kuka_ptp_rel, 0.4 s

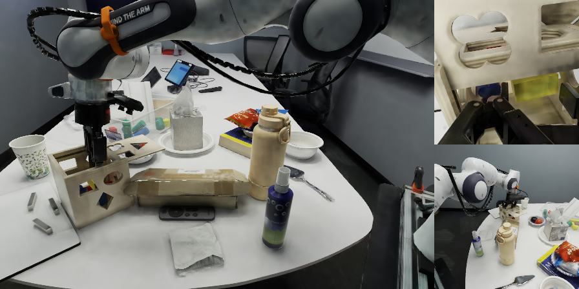R joints 18 63 0 -49 12 112 -56, 737 286 110, -7 17 -98, -93 35 13, 62. Camera 189 568 450, 50 -75 -44, -82 -57 3

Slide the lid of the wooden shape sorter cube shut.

PTP_REL {A1 -0.49, A2 -3.05, A3 -0.26, A4 0.68, A5 -0.11, A6 -3.76, A7 0.44}
GRIP(58.0)
